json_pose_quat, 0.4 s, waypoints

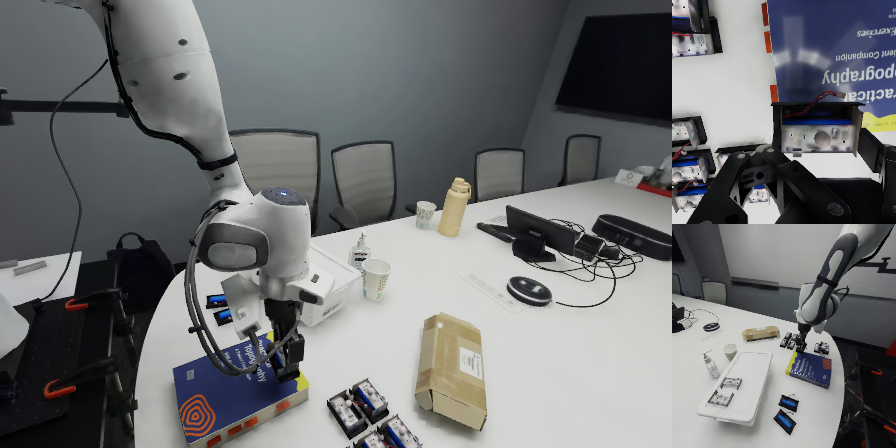R 475 -169 129, 1 -1 -100, 4 100 -1, 70. Camera 293 -611 664, 47 76 -45, 87 -49 8
{"arm": {"position": [0.475, -0.169, 0.129], "rotation": [0.006, 0.020, 1.000, -0.004], "gripper": 0.070}}

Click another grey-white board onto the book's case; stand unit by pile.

{"arm": {"position": [0.504, -0.248, 0.119], "rotation": [-0.004, -0.019, 1.000, 0.002], "gripper": 0.030}}
